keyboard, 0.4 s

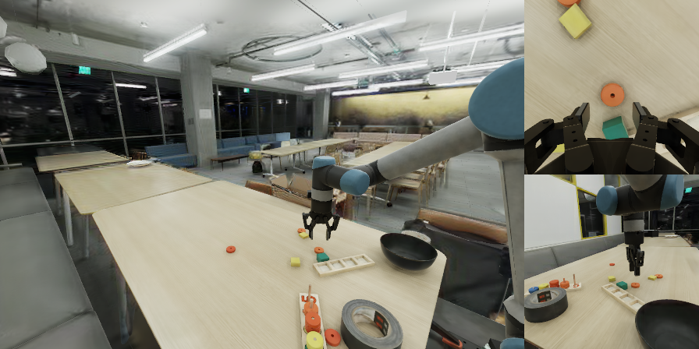R 214 436 723, 1 100 1, 99 0 -12, 50. Camera 511, 0 26 97, 100 1 0

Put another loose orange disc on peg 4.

-
